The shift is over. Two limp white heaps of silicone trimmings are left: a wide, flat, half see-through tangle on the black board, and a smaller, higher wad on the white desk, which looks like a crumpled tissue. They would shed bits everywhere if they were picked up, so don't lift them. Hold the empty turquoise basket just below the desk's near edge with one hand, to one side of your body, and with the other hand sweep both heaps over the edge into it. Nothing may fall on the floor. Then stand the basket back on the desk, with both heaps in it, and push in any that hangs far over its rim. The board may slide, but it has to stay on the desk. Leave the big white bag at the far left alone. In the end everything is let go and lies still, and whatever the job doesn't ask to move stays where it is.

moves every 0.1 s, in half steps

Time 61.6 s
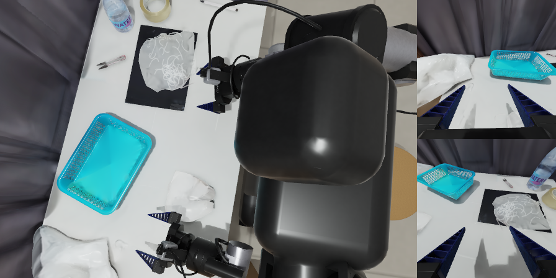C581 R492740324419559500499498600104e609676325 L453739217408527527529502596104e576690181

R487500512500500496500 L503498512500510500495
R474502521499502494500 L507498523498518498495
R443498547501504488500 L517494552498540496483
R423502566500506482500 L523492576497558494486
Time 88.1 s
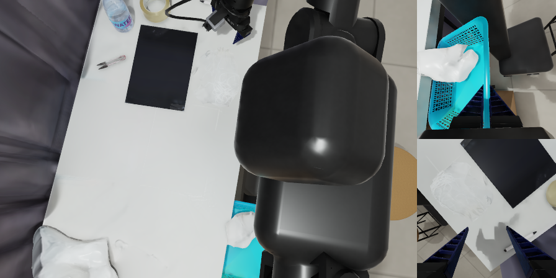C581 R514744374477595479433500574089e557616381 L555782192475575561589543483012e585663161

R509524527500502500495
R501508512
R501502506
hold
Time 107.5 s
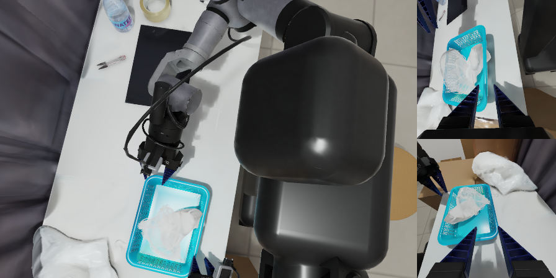C581 R462732253474560424405500532050e517674358 L495744198477574563588544480036e540633136

L508478483
L503488494
L500496500
hold
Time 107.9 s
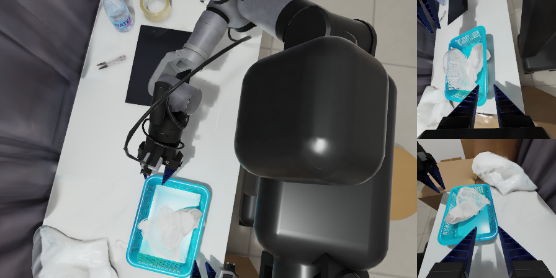C581 R462732253474560424405500532050e517674358 L496742197477575563588544480036e541631136

hold
hold
hold
hold
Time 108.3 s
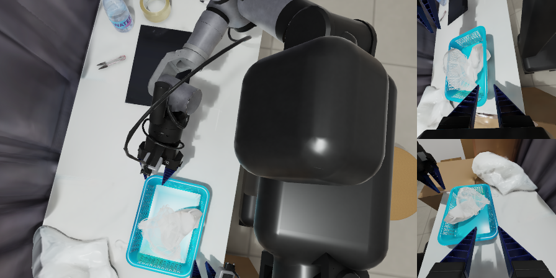C581 R462732253474560424405500532050e517674358 L496742197477575563588544480036e541631136

hold
hold
hold
hold
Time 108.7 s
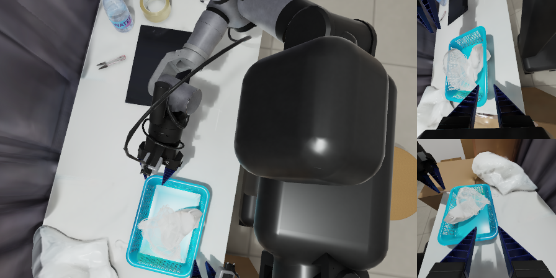C581 R462732253474560424405500532050e517674358 L496742197477574563588544480036e541631136

hold
hold
hold
hold
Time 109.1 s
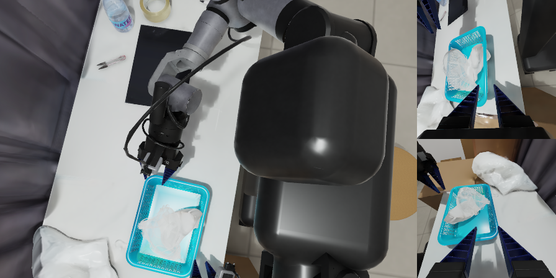C581 R462732253474560424405500532050e517674358 L496742197477574563588544480036e541631136

done
